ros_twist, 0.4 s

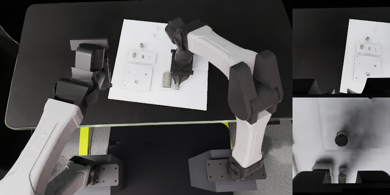R 325 -77 41, 2 1 -100, -18 -98 -1, 11. L 295 188 160, 70 1 -71, -1 -100 -2, 25. Camera -8 54 786, 35 -1 -94, -4 -100 0

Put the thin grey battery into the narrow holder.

right_twist: {linear: {x: 0.015, y: -0.005, z: -0.003}, angular: {x: 0.00, y: 0.00, z: 0.00}}
right_gripper: {position: 0.000}
left_twist: {linear: {x: 0.000, y: 0.000, z: 0.000}, angular: {x: 0.00, y: 0.00, z: 0.00}}
left_gripper: {position: 0.025}
